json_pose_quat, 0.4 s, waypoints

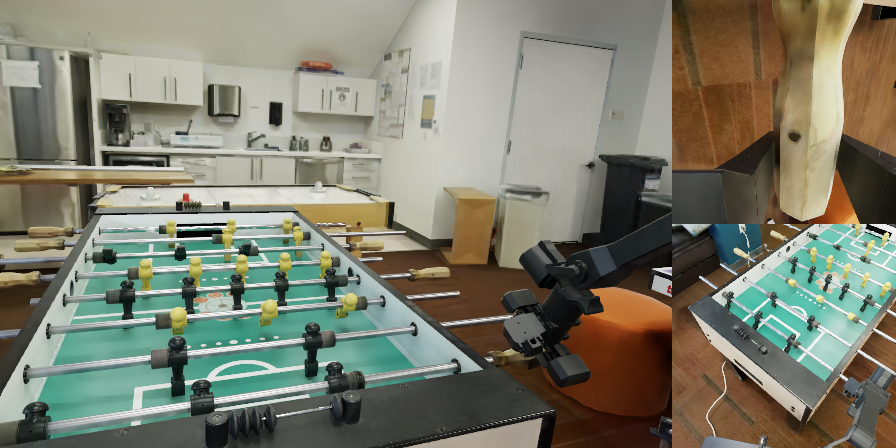R 423 -274 72, 36 -32 -88, 75 -46 48, 33. Camera 237 582 489, 59 -77 -22, -78 -62 6
{"arm": {"position": [0.423, -0.274, 0.072], "rotation": [0.234, 0.850, 0.464, 0.082], "gripper": 0.033}}

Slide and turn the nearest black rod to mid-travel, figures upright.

{"arm": {"position": [0.415, -0.289, 0.073], "rotation": [0.282, 0.837, 0.455, 0.111], "gripper": 0.026}}
